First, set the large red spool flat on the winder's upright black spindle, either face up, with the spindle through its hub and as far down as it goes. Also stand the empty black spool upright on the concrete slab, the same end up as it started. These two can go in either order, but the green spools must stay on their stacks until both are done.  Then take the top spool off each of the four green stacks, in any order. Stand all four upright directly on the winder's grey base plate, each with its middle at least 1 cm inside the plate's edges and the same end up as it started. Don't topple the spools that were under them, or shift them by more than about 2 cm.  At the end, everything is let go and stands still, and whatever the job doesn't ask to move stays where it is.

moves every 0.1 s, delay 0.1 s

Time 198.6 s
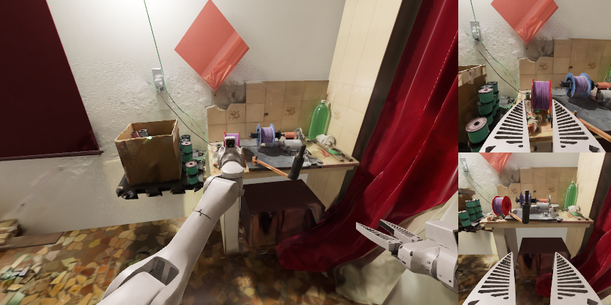C527 R616615356483535592598501518076e583594207 L503590448495515599600496506050e459586291 E500527

B521497497
B521497498
B521497498
B522497498
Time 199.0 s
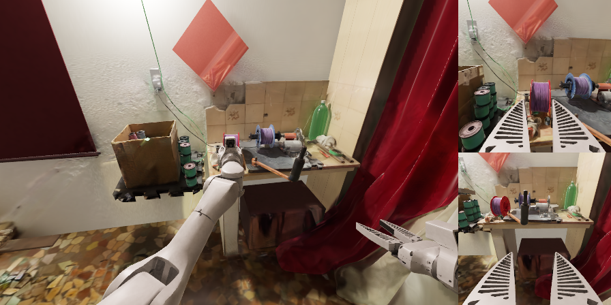C527 R611618357485535592599501515076e575596210 L501593452497515599600496503050e453588297 E500527

B522497498
B522497498
B522497498
B522497498
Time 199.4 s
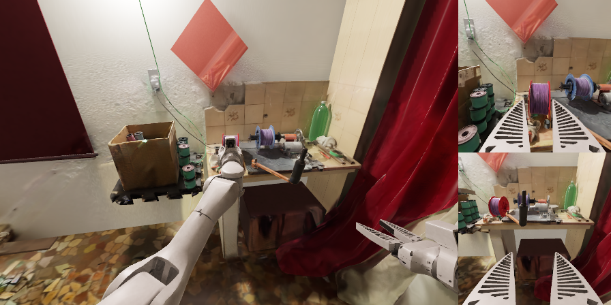C527 R608620356484535592599501516076e573599208 L497596450496515599600496504050e450591294 E500527

B522497498
B521497497
B521497497
B521497498
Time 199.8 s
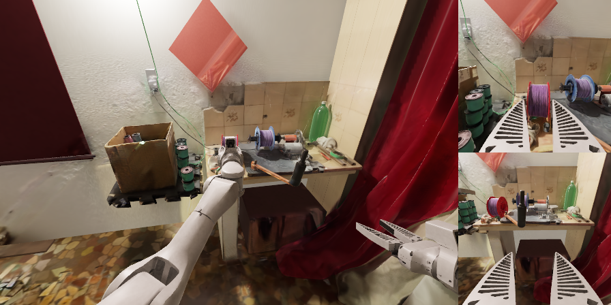C527 R611620358484535592599501517076e576599210 L499596452496515599600496505050e453591296 E500527

B522497498
B522497498
B522497498
B522497498
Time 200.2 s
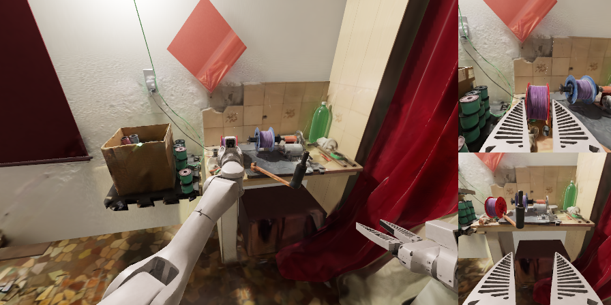C526 R612618358485535592599501516076e576597210 L500594452496515599600496504050e454589297 E500527

B522497498
B522497498
B522497497
B522497497
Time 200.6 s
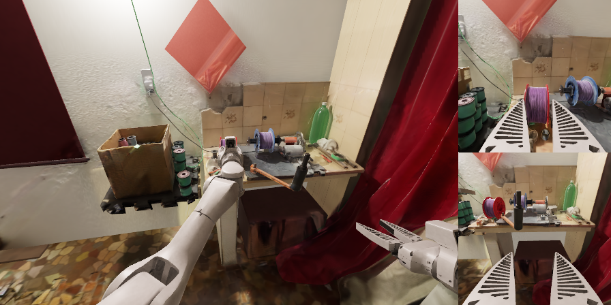C527 R612617355486535592599501515076e574596207 L501593450498515599600496503050e453588295 E500527

B521497498
B521497498
B521497498
B522497498
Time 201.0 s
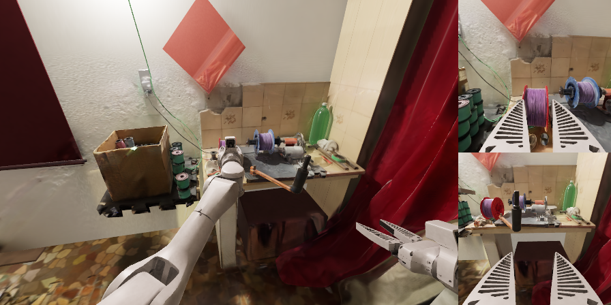C526 R611621356485535592599501515076e574599208 L500596451497515599600496503050e452591296 E500527

B522497498
B522497498
B522497497
B522497498
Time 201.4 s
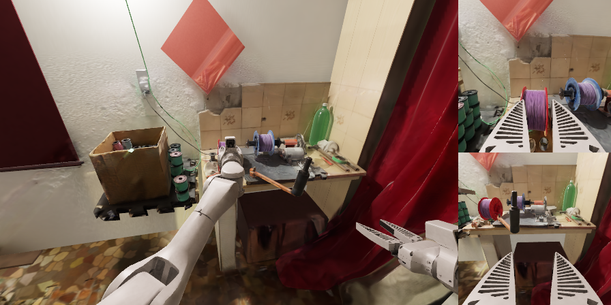C527 R613617357485535592599501516076e577596209 L501593451497515599600496504050e454588295 E500527

B522497498
B522497498
B522497498
B521497498
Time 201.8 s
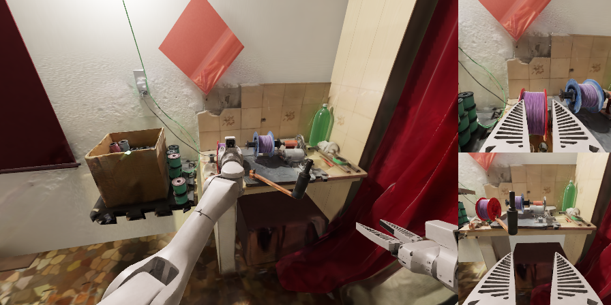C527 R613621356484535592599501517076e579599208 L501596450496515599600496505050e456591294 E500527

B521497497
B521497497
B522497498
B522497498
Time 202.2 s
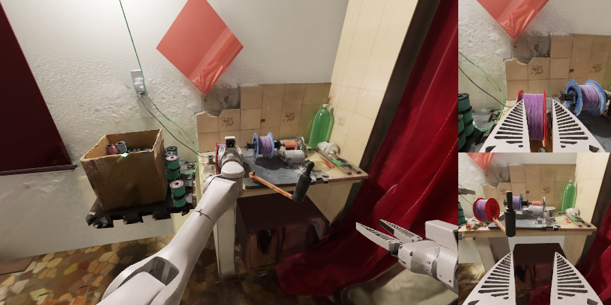C527 R610619358484535592599501516076e575598210 L499595452496515599600496504050e452590296 E500527

B522497498
B522497498
B522497498
B522497498
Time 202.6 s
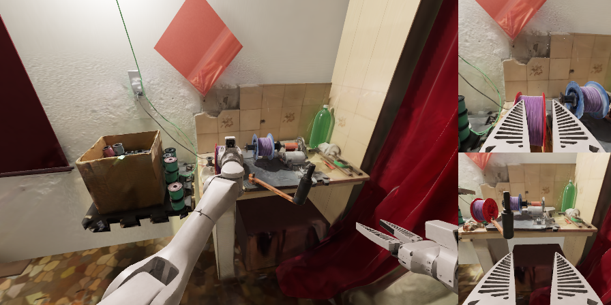C527 R611618357485535592599501516076e575597209 L500593452497515599600496504050e453589296 E500527

B522497498
B522497498
B522497497
B521497498
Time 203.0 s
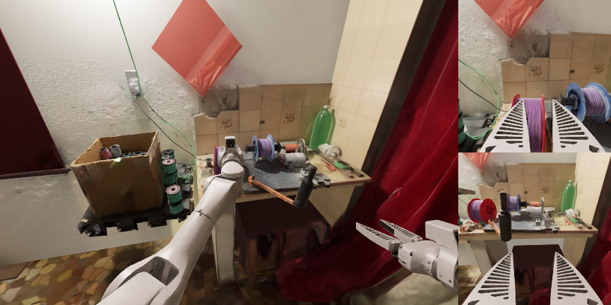C527 R611622354484535592599501517076e577601206 L498597447495515599600496505050e453592291 E500527

B521497498
B521497498
B522497498
B522497497
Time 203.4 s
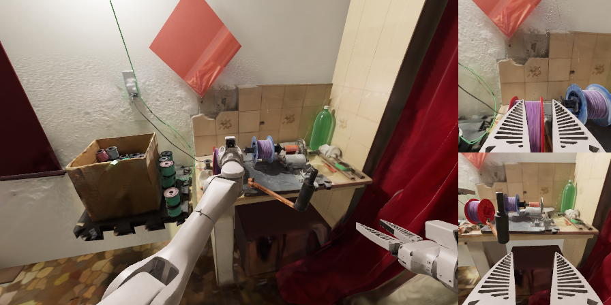C527 R616618357485535592599501516076e580597209 L505593452497515599600496504050e457589296 E500527

B522497497
B522497498
B522497498
B522497498
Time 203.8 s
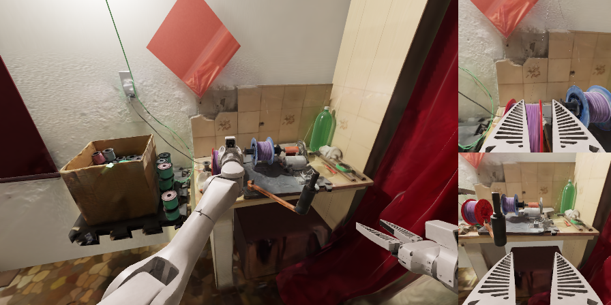C527 R613619358483535592598501517076e579598210 L500594451495515599600496505050e455590295 E500527

B522497498
B522497498
B517497498
B512497499
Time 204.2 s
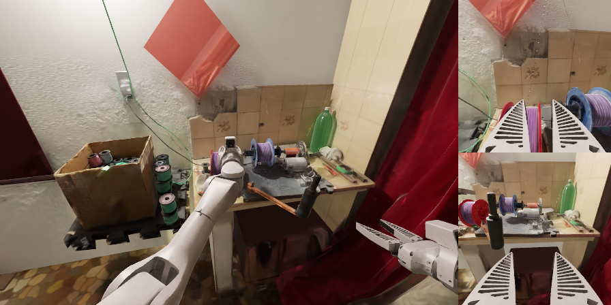C527 R611619357485535592599501516076e575598209 L499594452497515599600496504050e452590296 E500527

B507498499
hold
hold
hold
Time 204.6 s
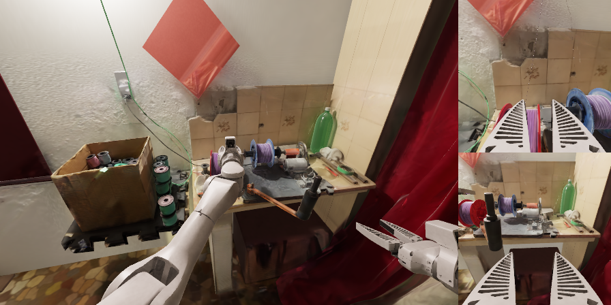C527 R612621357485535592599501516076e576599209 L501596452497515599600496504050e454591297 E500527

hold
L500502505
L500504511
L500502510
L499502510500501500495
L499503513499501500495
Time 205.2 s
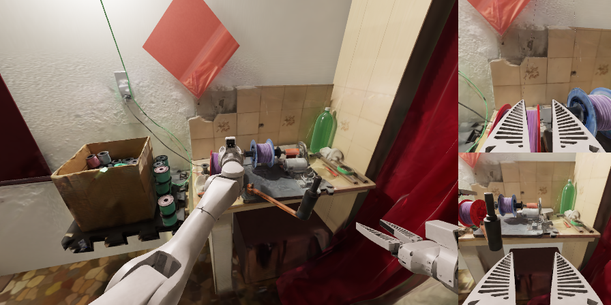C527 R612621357485535592599501516076e576599209 L502597455497515599600497503049e455589299 E500527

L498504515
L499502515
L499501510
L499501510
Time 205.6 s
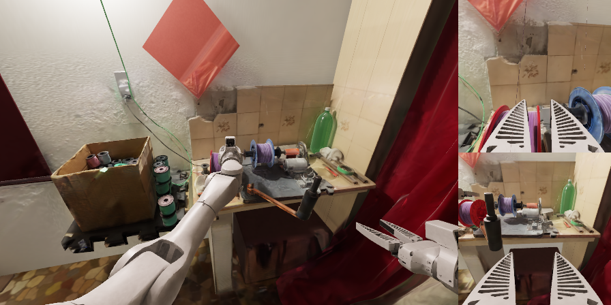C527 R612621357485535592599501516076e576599209 L501599460498516599600497503045e455585303 E500527

L499503513e498485514
L499503515e499483516
L495501516
L499501511
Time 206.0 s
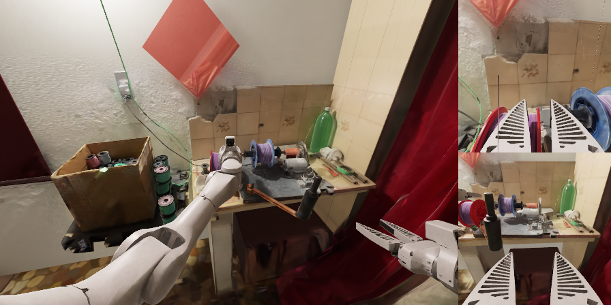C527 R612621357485535592599501516076e576599209 L501601465497516599600497503045e455580308 E500527

L501502510500500500491
L500505511500500500491
L500505513
L500505513
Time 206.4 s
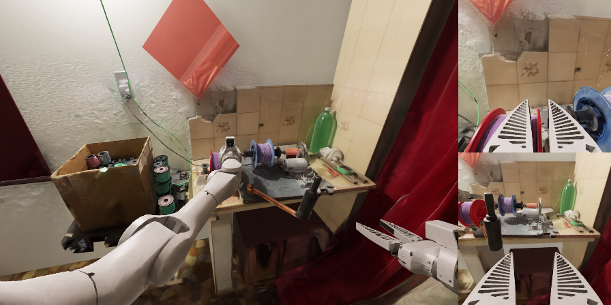C527 R612621357485535592599501516076e576599209 L501604470497516599600498503035e458575312 E500527

L500501509
L500504505
L500510503
L501508501
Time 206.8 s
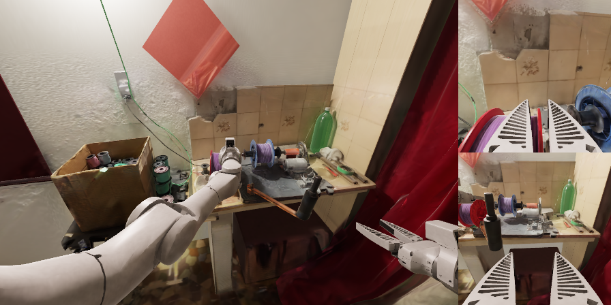C527 R612621357485535592599501516076e576599209 L501607473497516599600498503035e461568316 E500527

L501505500500500500494
L500508499500500500494e508482507
L500504500e506487505
L493503502
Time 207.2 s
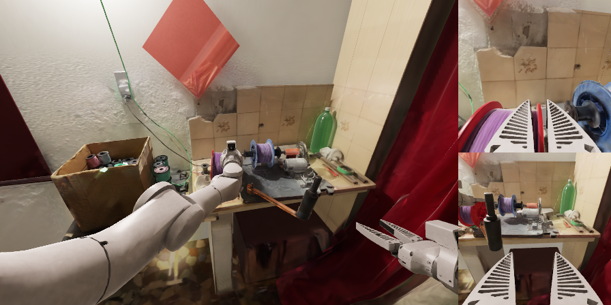C527 R612621357485535592599501516076e576599209 L502609472498515599600497503029e465561319 E500527

L500503500
L501503500
L501502500500500500472
L501502500500500500472
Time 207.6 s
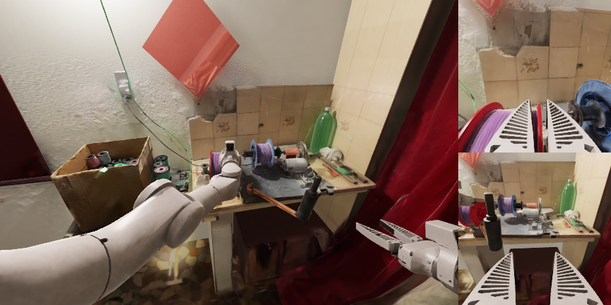C527 R612621357485535592599501516076e576599209 L501609473497516599600498503019e465560319 E500527

L500503500500500500492
L500503500500500500493
L500502500500500500493
L500502500500499500493
L499502500
L499502500
L499496500
L499490500
L500491500e483525491
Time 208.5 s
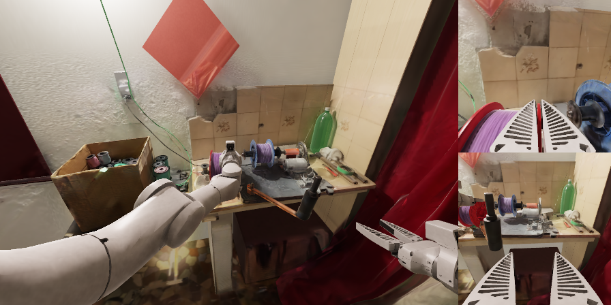C527 R612621357485535592599501516076e576599209 L501609472497516599600498504008e464561319 E500527

L501486500e479529490
L498486498e481520493
L491483501
L495479502
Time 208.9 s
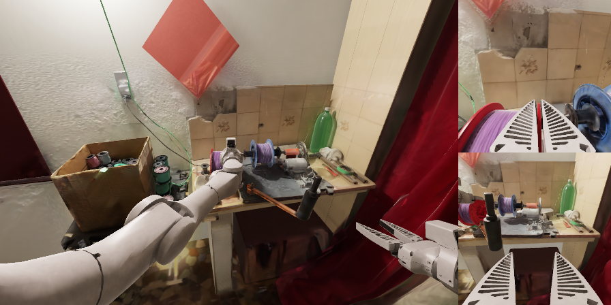C527 R612621357485535592599501516076e576599209 L501605472497517598600498504008e459568316 E500527

L500479501
L500483501
L499483501
L499480501
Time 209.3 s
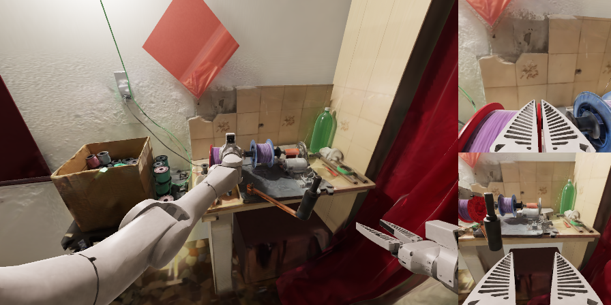C527 R612621357485535592599501516076e576599209 L502601472497517599600498503008e457569316 E500527

L498478501
L498478501
L498479501
L498478501
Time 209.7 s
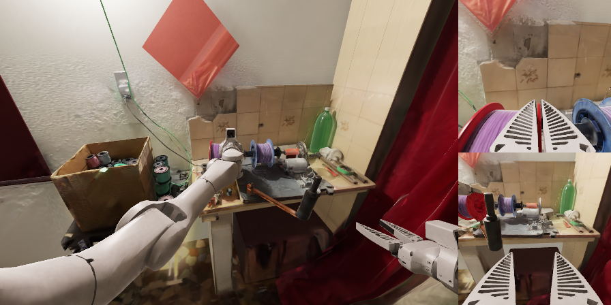C527 R612621357485535592599501516076e576599209 L502595472497517599600498503008e456570315 E500527

L498479502
L498479502
L498477502
L498474502e493495504
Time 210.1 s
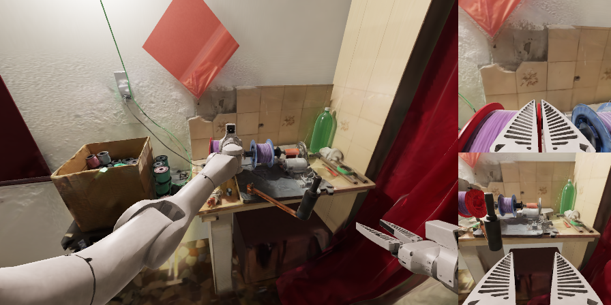C527 R612621357485535592599501516076e576599209 L502590472497517598600498503008e455570316 E500527

L498475502e493494504
L498474502
L499478501
L499479501
